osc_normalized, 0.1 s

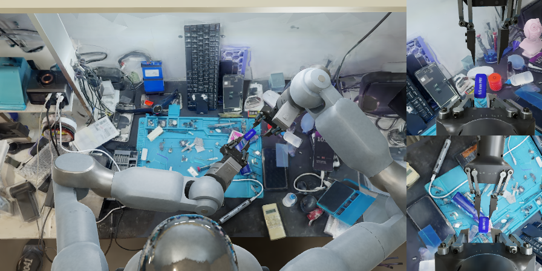R 467 -205 198, 2 28 -96, 58 78 24, 38. L 462 -167 141, 75 -45 -49, -62 -74 -26, 22. Camera 14 -15 1269, 38 -1 -93, -1 -100 1

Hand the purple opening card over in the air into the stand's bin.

[0.000, 0.000, 0.000, 0.000, 0.000, 0.000, 0.29, 0.003, -0.017, 0.008, -0.008, -0.010, 0.004, 0.79]
